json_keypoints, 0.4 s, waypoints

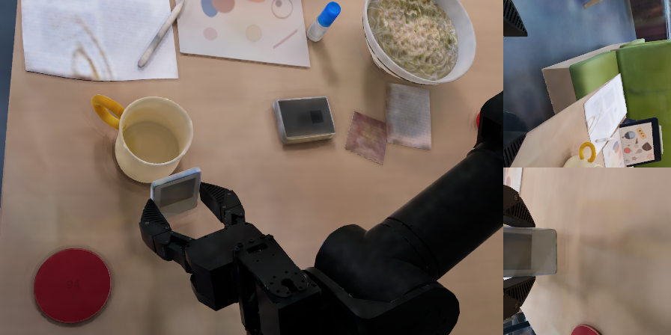R 300 93 75, 65 22 -73, -32 95 0, 63. L 264 454 138, 76 -30 -57, -36 -93 2, 108. Camera 147 199 706, 29 -30 -91, -8 -95 29
{"right": {"points": [221.5, 66.2, 161.8, 313.0, 53.4, 74.6, 286.5, 132.2, 74.9]}, "left": {"points": [172.4, 490.6, 206.4, 241.5, 394.4, 139.5, 287.0, 513.8, 136.9]}}

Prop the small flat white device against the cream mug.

{"right": {"points": [231.2, 67.2, 150.2, 322.5, 57.3, 63.9, 298.0, 130.0, 63.8]}}
